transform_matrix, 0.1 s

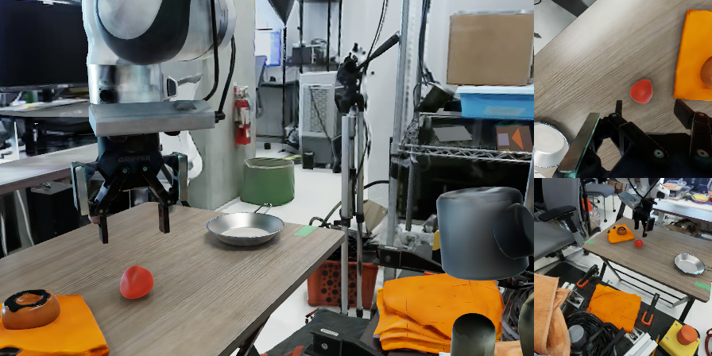R 636 92 87, 0 0 -100, 53 85 0, 75. Camera 176 588 320, 46 -86 -23, -88 -47 0
matrix: -0.845 0.534 0.000 0.636 0.534 0.845 0.004 0.092 0.002 0.003 -1.000 0.087; gripper: 0.075

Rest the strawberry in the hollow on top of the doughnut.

matrix: -0.846 0.534 0.000 0.637 0.534 0.846 0.004 0.091 0.002 0.004 -1.000 0.058; gripper: 0.066
